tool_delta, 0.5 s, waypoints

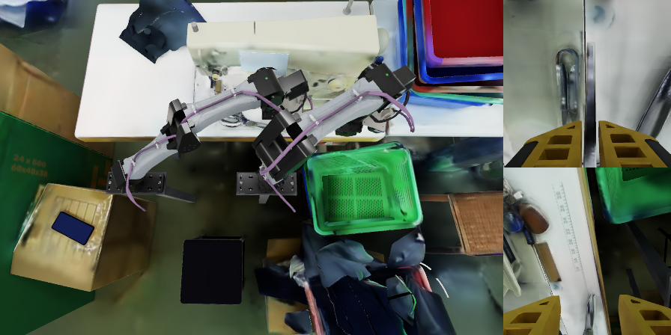R 253 701 279, -1 100 10, -18 9 -98, 34. L 56 797 378, 9 95 30, -3 30 -95, 7. Camera 873, -2 98 20, 100 2 0

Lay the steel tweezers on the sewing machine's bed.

R499501500500500500499 L483510548499491508493
